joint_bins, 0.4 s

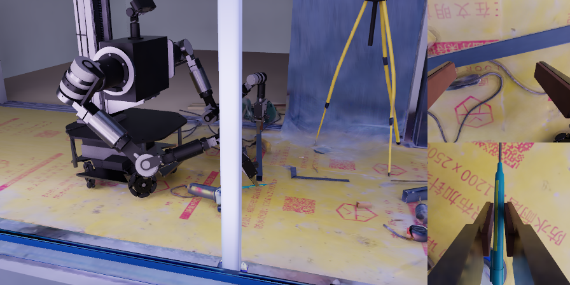R joints 141 -92 -125 -64 29 78 -4, 602 -86 135, 39 31 -87, 61 -79 0, 9. L joints -114 -87 104 -108 -12 129 -21, 486 459 199, 1 -3 -100, 2 -100 3, 74. Camera 980 -1681 919, -32 88 -34, 94 34 0

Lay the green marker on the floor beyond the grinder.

135 106 129 198 110 77 135 0 128 128 128 128 128 128 128 255
